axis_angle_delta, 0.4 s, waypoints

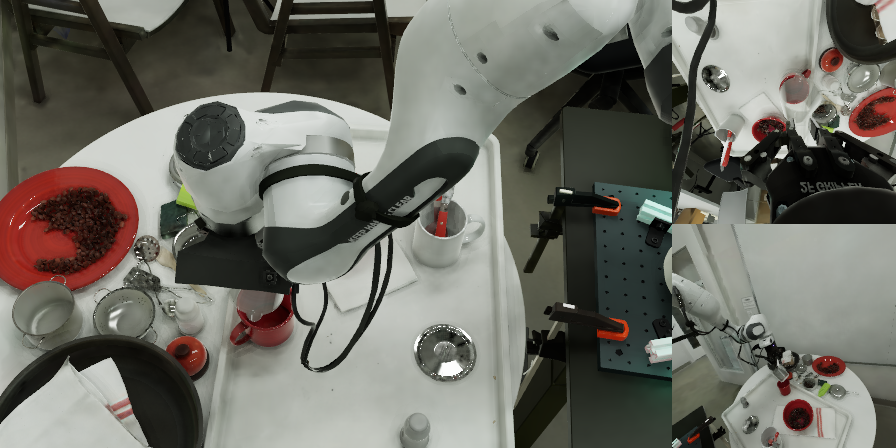R 624 54 240, -1 -22 -97, 100 1 -1, 27. Camera 441 567 1132, 8 -53 -84, -99 -14 0

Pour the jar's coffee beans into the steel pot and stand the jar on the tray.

position: -7.5 5.0 -3.0; rotation: 0.91 -0.12 -0.40 37.7; gripper: 0.0
